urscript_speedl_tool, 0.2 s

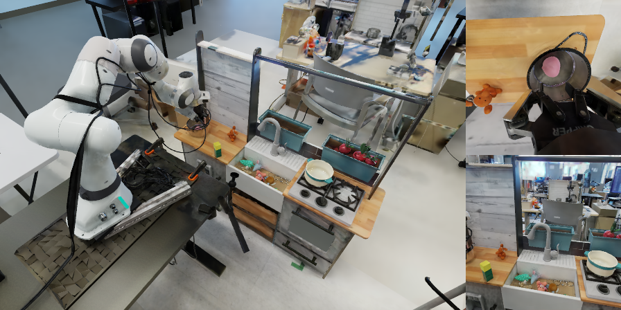R -189 942 1188, 12 98 15, -80 0 60, 55. Camera 1152, 0 71 70, 100 0 0

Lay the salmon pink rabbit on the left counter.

speedl(in_tool([-0.004, -0.149, -0.084, 0.02, 0.09, 0.14]), a=5)
rq_move(30)
